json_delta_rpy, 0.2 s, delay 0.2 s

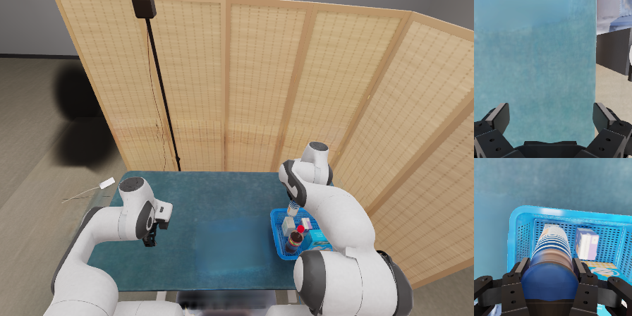R 504 -311 294, -2 1 -100, 18 -98 -1, 43. L 297 292 298, 0 0 -100, -100 0 0, 85. Camera -85 -13 1155, 69 0 -72, 3 -100 3

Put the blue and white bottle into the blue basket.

{"right": {"position": {"x": -3.5, "y": -26.4, "z": 0.2}, "grip": 0.04}}
